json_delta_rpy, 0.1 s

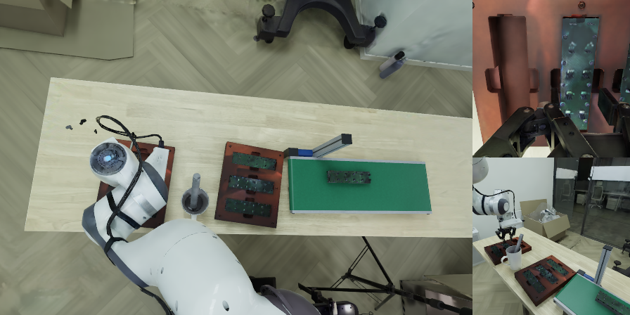R 570 354 84, 0 2 -100, -99 13 0, 47. Camera 454 204 1004, 20 -18 -96, -3 -98 18

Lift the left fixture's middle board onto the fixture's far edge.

{}
